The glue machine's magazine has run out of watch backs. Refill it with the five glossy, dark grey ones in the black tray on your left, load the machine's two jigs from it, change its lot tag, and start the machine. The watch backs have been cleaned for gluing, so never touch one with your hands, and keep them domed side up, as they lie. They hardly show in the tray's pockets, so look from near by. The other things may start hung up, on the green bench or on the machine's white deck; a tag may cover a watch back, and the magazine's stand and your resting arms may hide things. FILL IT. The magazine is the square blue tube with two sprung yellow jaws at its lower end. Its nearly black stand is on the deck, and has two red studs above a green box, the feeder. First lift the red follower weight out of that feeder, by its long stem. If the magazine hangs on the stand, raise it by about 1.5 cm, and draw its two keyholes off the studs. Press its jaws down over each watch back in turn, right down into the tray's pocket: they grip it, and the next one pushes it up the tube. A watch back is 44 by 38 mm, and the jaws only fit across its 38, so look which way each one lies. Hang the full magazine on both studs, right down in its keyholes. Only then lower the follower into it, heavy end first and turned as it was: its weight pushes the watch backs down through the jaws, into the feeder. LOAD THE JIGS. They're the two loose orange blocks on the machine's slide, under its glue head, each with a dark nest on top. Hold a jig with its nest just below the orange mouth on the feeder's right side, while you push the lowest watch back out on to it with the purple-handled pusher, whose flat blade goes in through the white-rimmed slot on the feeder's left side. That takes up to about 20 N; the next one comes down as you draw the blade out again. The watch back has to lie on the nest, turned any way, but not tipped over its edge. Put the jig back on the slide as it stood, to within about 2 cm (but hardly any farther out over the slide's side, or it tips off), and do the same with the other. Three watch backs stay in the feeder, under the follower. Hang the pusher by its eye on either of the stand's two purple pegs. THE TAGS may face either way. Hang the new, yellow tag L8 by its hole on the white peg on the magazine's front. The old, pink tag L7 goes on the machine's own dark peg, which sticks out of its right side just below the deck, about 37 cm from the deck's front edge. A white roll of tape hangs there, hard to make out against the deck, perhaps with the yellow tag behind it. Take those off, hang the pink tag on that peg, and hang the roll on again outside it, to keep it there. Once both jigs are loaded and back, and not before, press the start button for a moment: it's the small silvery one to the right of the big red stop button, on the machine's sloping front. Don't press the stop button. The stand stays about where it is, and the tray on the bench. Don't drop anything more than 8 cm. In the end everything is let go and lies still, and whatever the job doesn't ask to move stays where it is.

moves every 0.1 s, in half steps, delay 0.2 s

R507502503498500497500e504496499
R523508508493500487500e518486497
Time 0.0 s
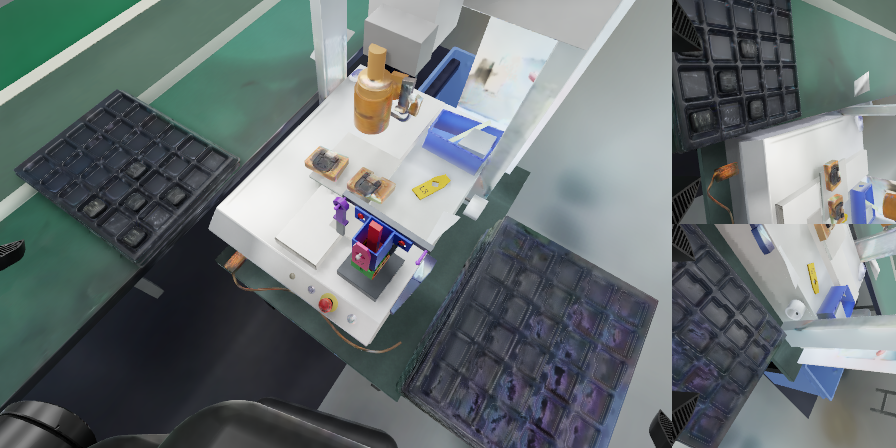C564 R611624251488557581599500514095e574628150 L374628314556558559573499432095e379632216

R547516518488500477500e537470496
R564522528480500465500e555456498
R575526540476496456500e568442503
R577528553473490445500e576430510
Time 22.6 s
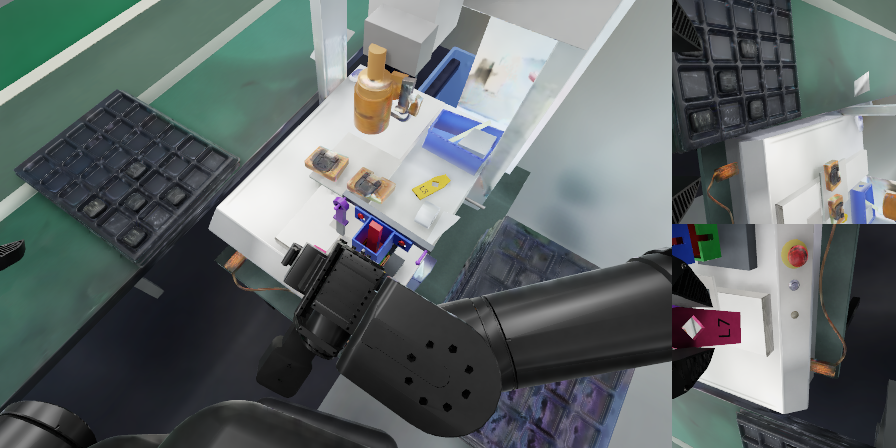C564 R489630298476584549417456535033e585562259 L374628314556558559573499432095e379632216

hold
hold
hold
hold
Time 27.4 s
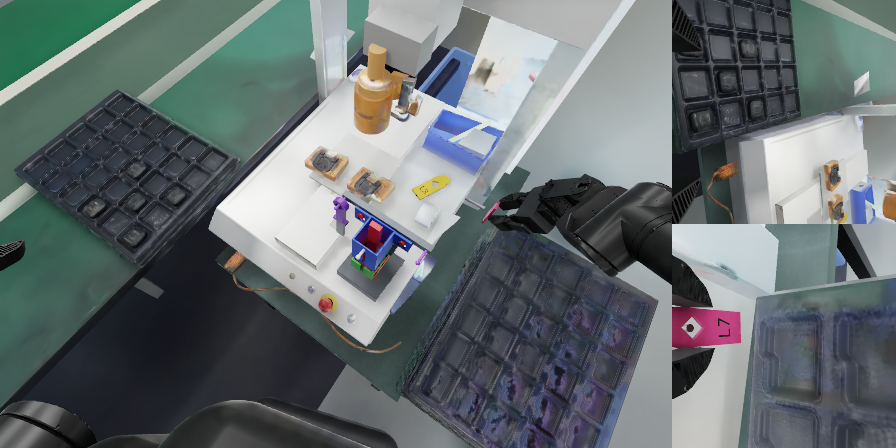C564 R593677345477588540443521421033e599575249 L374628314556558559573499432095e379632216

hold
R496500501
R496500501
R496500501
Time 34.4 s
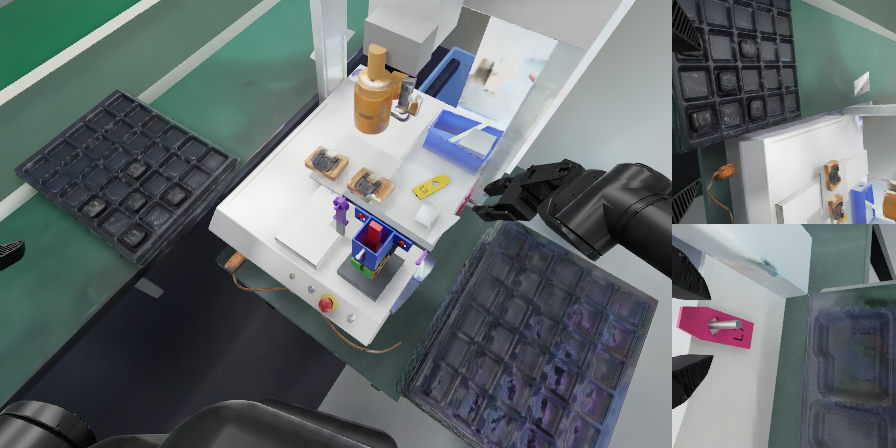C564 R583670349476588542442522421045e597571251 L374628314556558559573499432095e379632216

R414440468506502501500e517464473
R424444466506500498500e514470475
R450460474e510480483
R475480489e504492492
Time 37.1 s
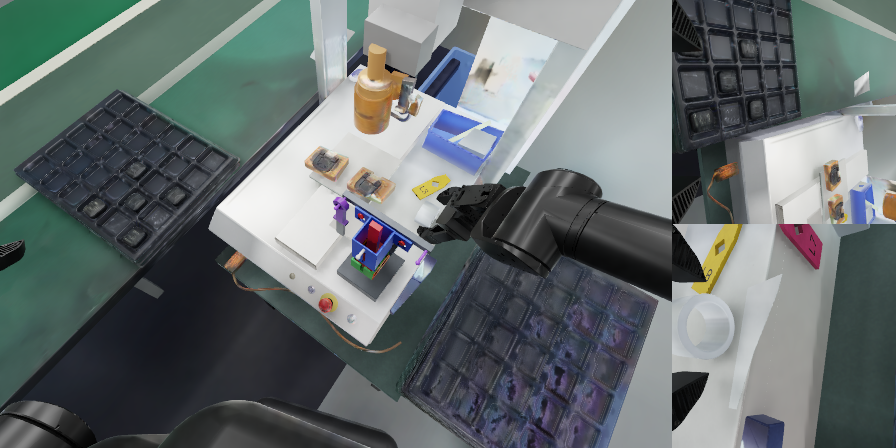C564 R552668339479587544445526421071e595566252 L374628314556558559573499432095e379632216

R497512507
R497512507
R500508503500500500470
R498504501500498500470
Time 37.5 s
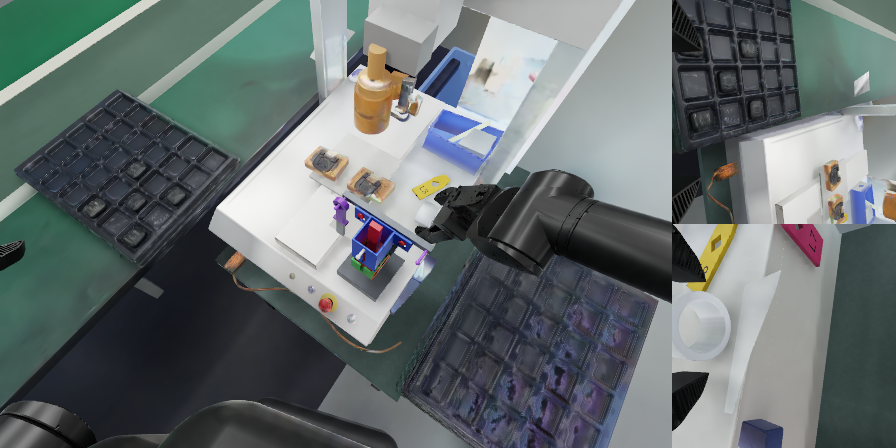C564 R551670340479587544445526421071e594567253 L374628314556558559573499432095e379632216

R498502501500498500476
R500502500500500500491
R500502500500500500490
R500502500500500500490
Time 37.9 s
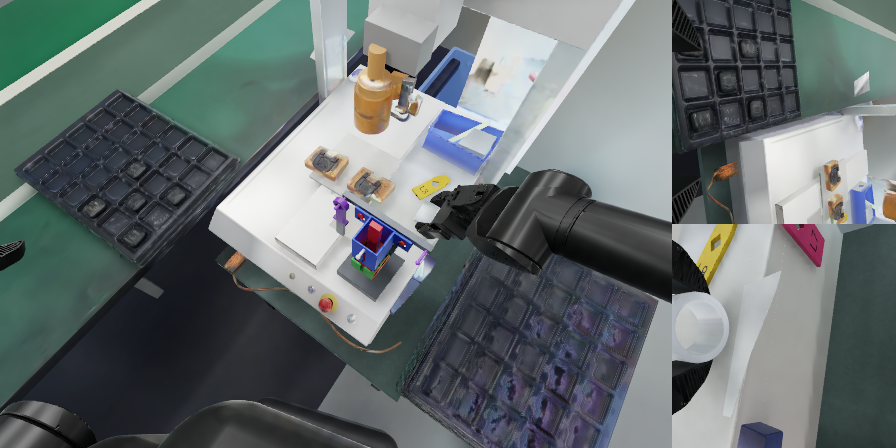C564 R551670340478587544446527420051e594567254 L374628314556558559573499432095e379632216

R500490500
R500478500
R500468500
R498468501
R497482500
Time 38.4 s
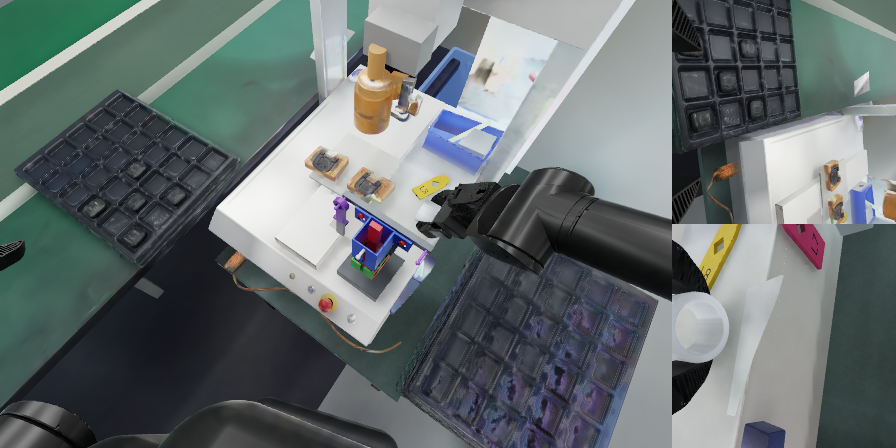C564 R551668340479587544446527420051e594566254 L374628314556558559573499432095e379632216

R497492500
hold
hold
hold
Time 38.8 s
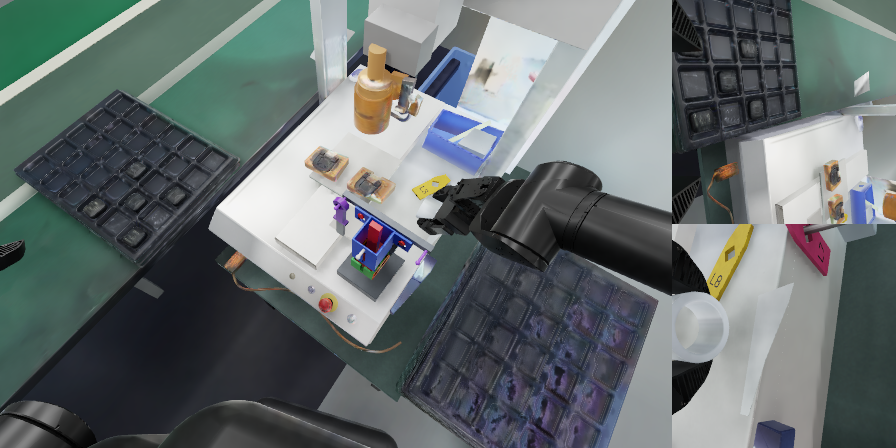C564 R551666341479587544446527420051e594564253 L374628314556558559573499432095e379632216

R521498505501502504490e512504489
R575498513501506509490e537518469
R650502514503514510490e560534443
R694512497501518512490e570542426
R689518476499514508490e558540427
R636518470498510504490e537528449
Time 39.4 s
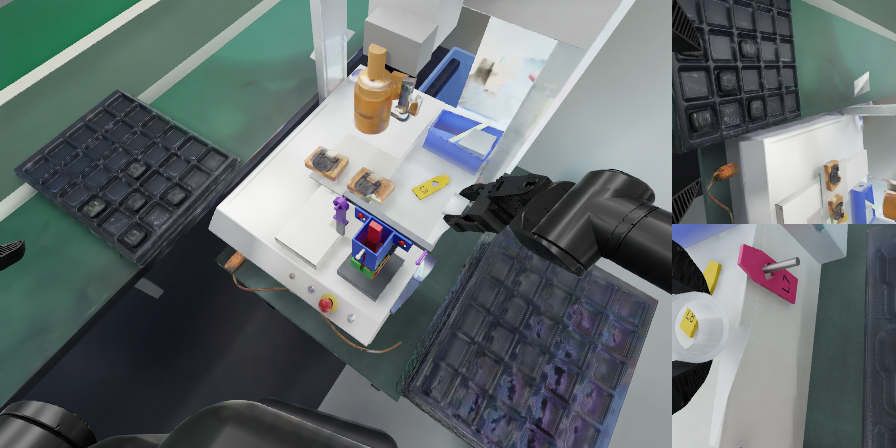C564 R570665342475585545441524423051e602568245 L374628314556558559573499432095e379632216

R557508487e515512477
R509502499
hold
hold
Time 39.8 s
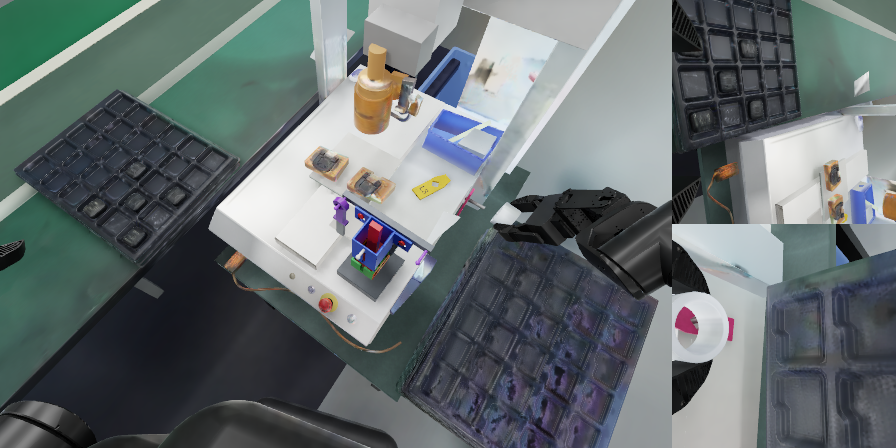C564 R592668338475585546436521426051e609573236 L374628314556558559573499432095e379632216

hold
R504516512500498497490e492508513
R508546536501490492490e473526544
R508570549501484487490e458542565
R507566537499486488490e461540552
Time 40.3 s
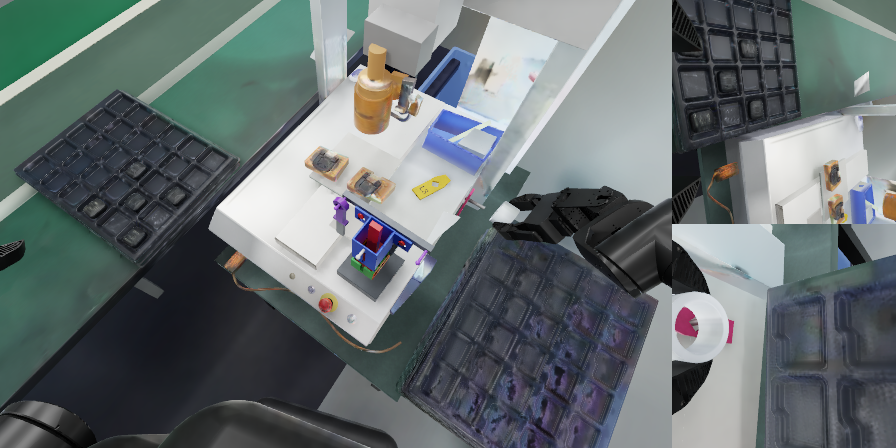C564 R592669340475585546438523425051e607575238 L374628314556558559573499432095e379632216

R506534515500494493490e480522524
R507510503
hold
hold
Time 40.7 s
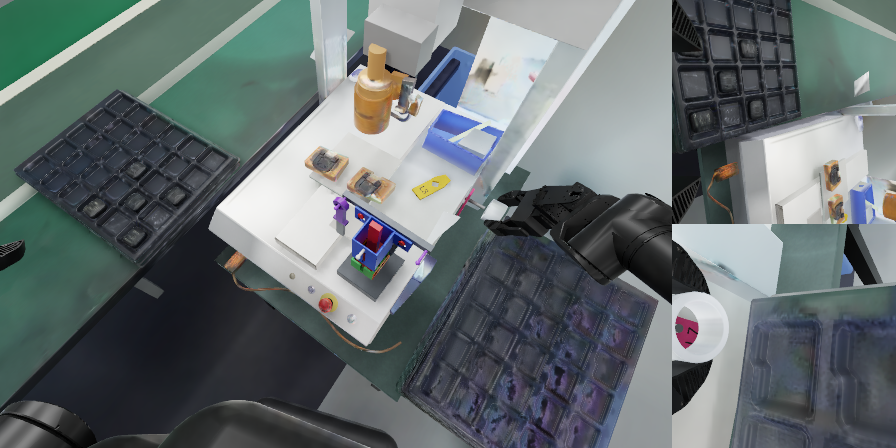C564 R593679346477586545445526421051e602581247 L374628314556558559573499432095e379632216

hold
R493502505
R484504512
R474504516
R476502517
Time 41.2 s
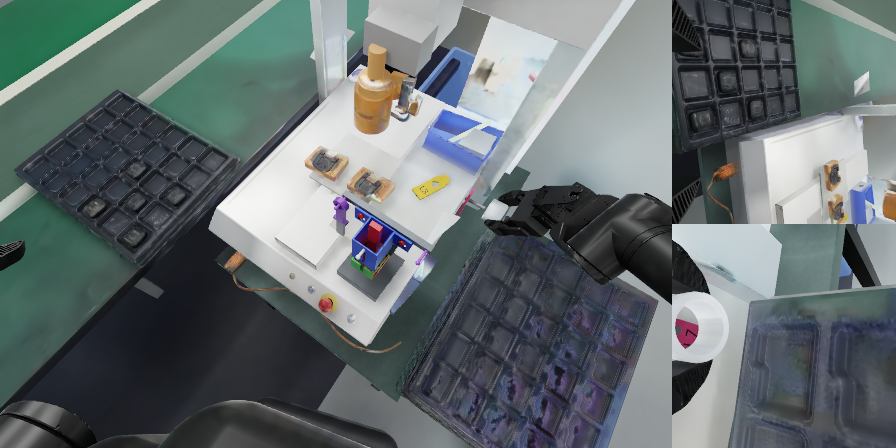C564 R593679347478587545445527421051e601581247 L374628314556558559573499432095e379632216

R478502518
R478504518
R477504516
R479504515
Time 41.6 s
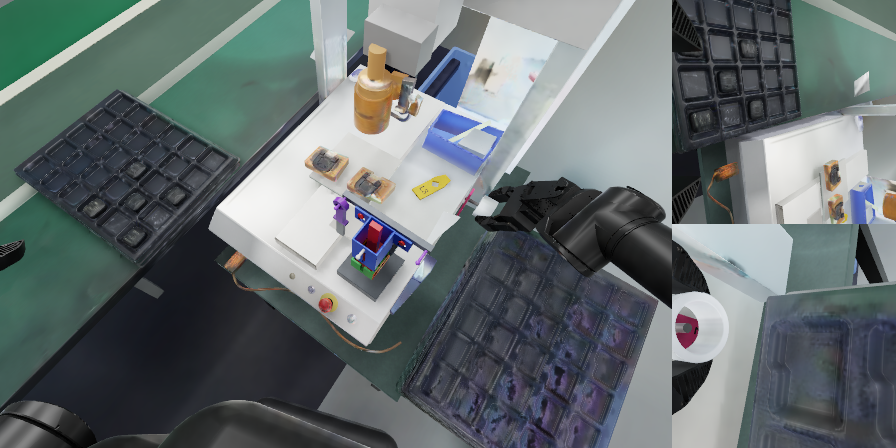C564 R588680350477587545445527421051e598582250 L374628314556558559573499432095e379632216

R485506510
R492508506
R497510502
R495508503
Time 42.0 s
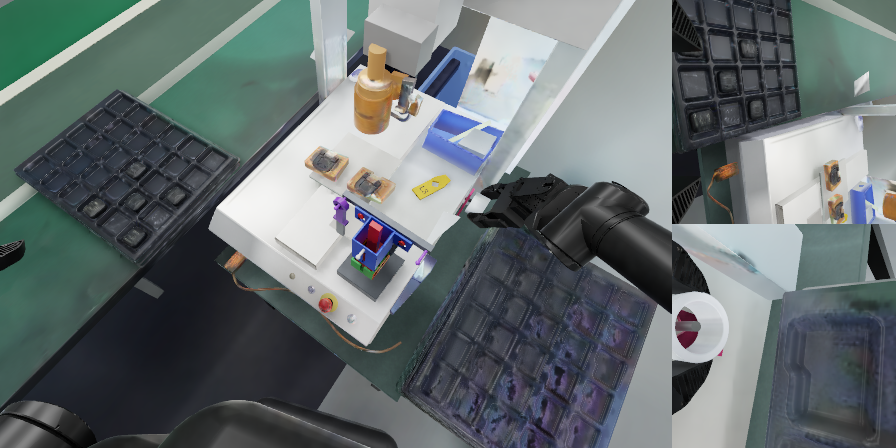C564 R585681352477587545445527421051e596583253 L374628314556558559573499432095e379632216

R498510504
R498510504
R498506501501500502519
R497502502501500502519
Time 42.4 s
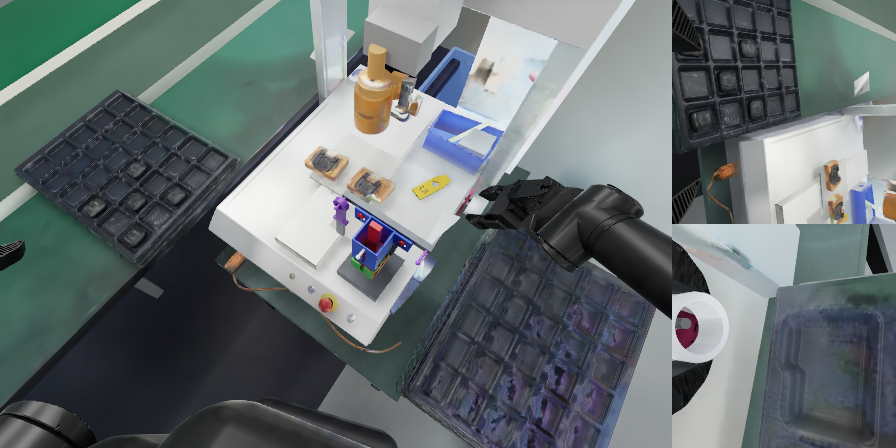C564 R585683352478587545445527421051e595584253 L374628314556558559573499432095e379632216

R498500501498500501516
R498498501500500500507
hold
hold
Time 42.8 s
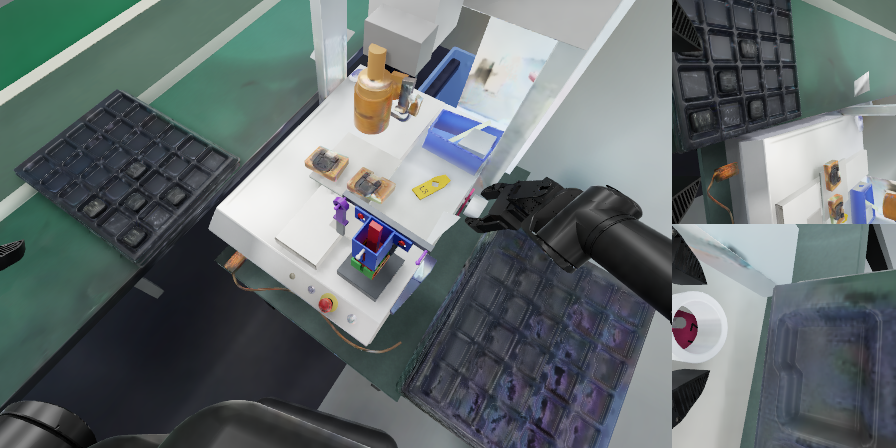C564 R585684352477587545445526421068e595585253 L374628314556558559573499432095e379632216

hold
hold
R504488495
R507478490
R508474487
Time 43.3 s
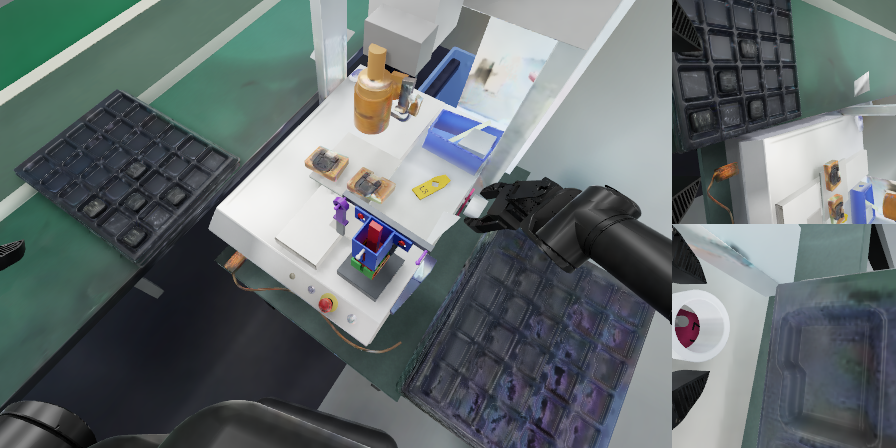C564 R584684352477586545445527421069e595585253 L374628314556558559573499432095e379632216

R505476487
R503486490
R503486490
R505482487
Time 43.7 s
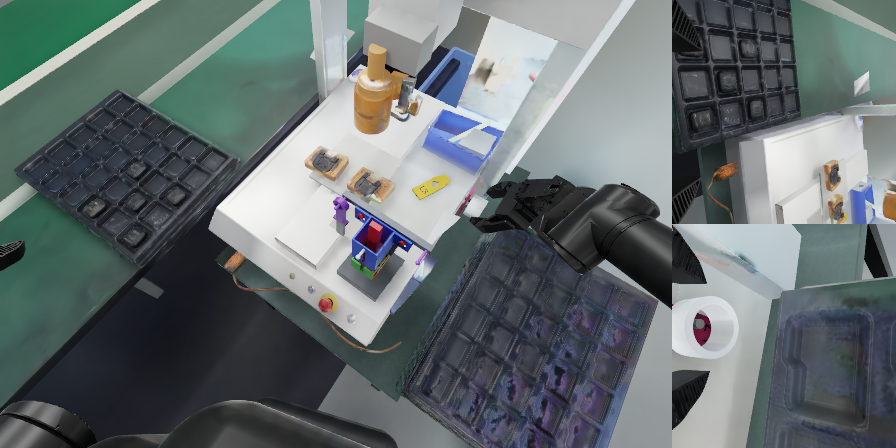C564 R586679350477586545445526421069e598581251 L374628314556558559573499432095e379632216

R510474486
R507474485
R503486490
R499496496
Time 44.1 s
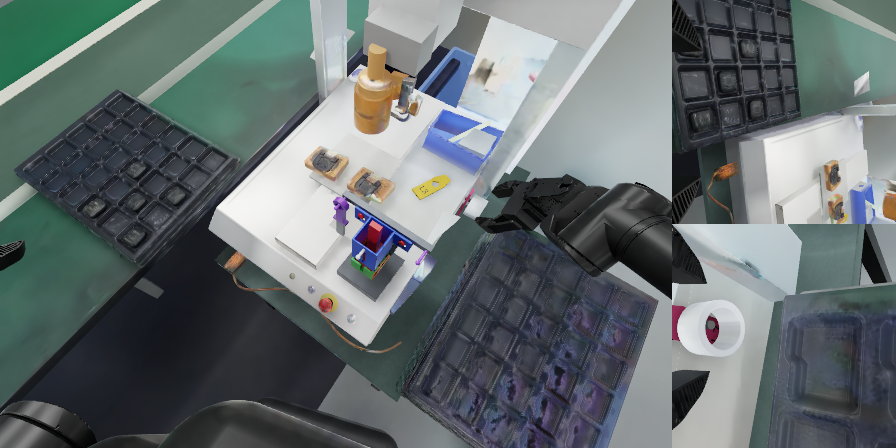C564 R587674348477586545445527421069e601578248 L374628314556558559573499432095e379632216

R499502496
R500502497
R500504497
hold
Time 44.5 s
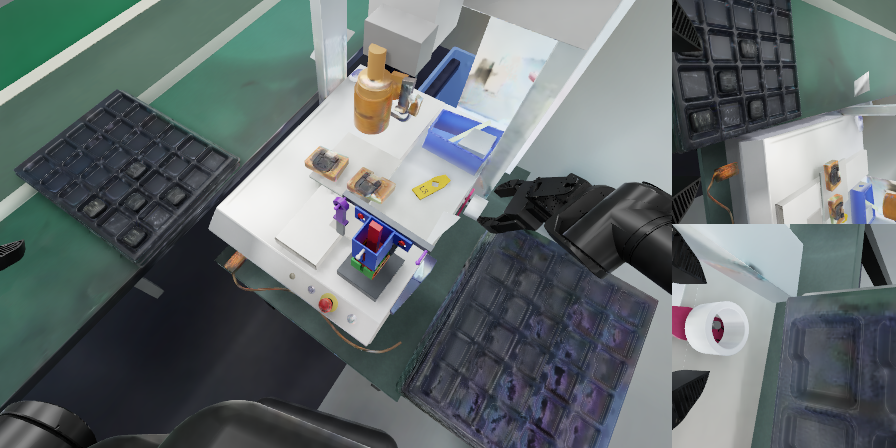C564 R587673347477586545445527421069e602576246 L374628314556558559573499432095e379632216

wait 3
R493492500500502503500e503498498
R474468501504508512500e509490489
R446432504507516524500e519478474
R424398500508520531500e525470463
R404370490507518534500e528464453
R391352472507514534500e531464444
